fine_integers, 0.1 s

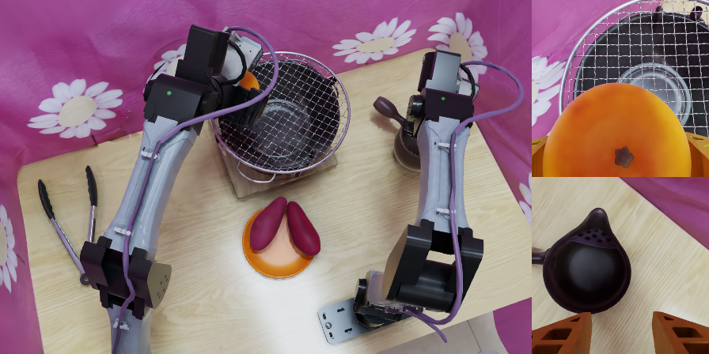R 251 -442 173, 12 -45 -88, -81 -56 18, 35. L 414 -99 251, 39 -46 -80, -76 -65 0, 72. Camera -60 5 1078, 34 -11 -93, -32 -95 0
25124,-44179,17337,24570,-12166,4502,3486,41423,-9920,25064,24968,-11616,8358,7221

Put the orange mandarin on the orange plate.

25943,-42946,18208,25904,-10625,5388,3555,41018,-10071,24698,25037,-11620,8152,3167
